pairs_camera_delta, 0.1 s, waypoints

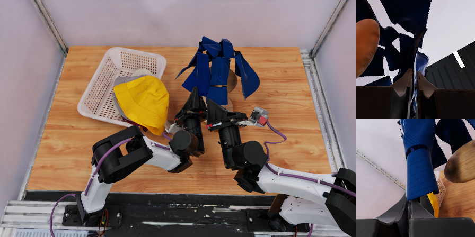R 101 -47 799, -14 -96 24, 65 9 75, 2. L 54 -85 869, -11 -93 34, -81 -12 -58, 6. Camera 962, -2 -50 -87

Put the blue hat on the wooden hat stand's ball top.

R: position x=+23 y=+4 z=+24 rotation rx=-0.3 ry=+2.2 rz=+4.0 grip=-2 | L: position x=+4 y=+7 z=+9 rotation rx=-1.6 ry=-2.9 rz=-0.6 grip=-6
